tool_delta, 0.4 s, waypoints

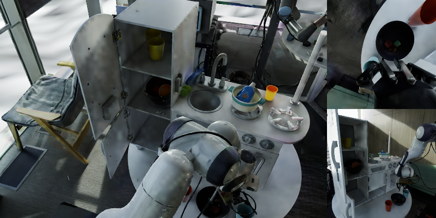R 305 1178 640, -5 100 2, -36 -3 93, 40. Camera 853, 0 69 73, 100 0 0

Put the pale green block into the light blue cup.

R540539497496497568499
